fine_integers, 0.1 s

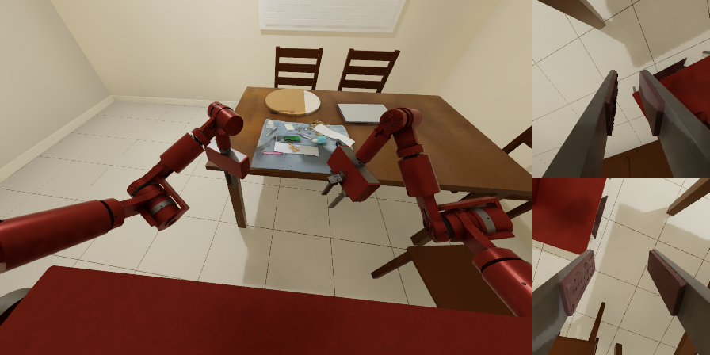R 490 -178 98, -8 24 -97, 95 32 0, 48. L 553 180 65, 0 1 -100, -50 -87 -1, 19. Base. Head 6 49. Camera 111 5 616, 66 6 -75, 9 -100 0
49029,-17837,9759,-17064,-23755,-2267,4846,55271,18045,6491,-30303,8027,10,1887,0,0,0,990,8494

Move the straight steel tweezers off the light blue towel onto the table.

49026,-17846,9773,-17065,-23754,-2261,4813,55264,18047,6483,-30307,8036,30,1885,945,-307,0,989,8488
